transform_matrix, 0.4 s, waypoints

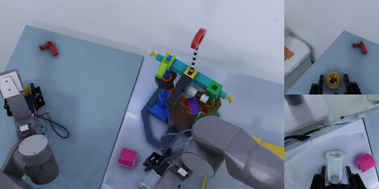R 350 10 27, -5 31 -95, 36 89 27, 43. L 451 377 35, 69 52 -50, 60 -80 0, 43. Camera 104 -29 1031, 39 12 -91, 29 -96 0
right matrix: -0.931 0.362 -0.052 0.350 0.330 0.893 0.308 0.010 0.158 0.269 -0.950 0.027; gripper: 0.043
left matrix: 0.401 0.600 0.693 0.451 0.302 -0.800 0.518 0.377 0.865 0.002 -0.502 0.035; gripper: 0.043

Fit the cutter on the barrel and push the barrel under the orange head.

right matrix: -0.931 0.362 -0.051 0.350 0.331 0.893 0.305 0.009 0.156 0.267 -0.951 0.026; gripper: 0.000
left matrix: 0.398 0.593 0.700 0.451 0.301 -0.805 0.511 0.377 0.867 0.007 -0.499 0.035; gripper: 0.000
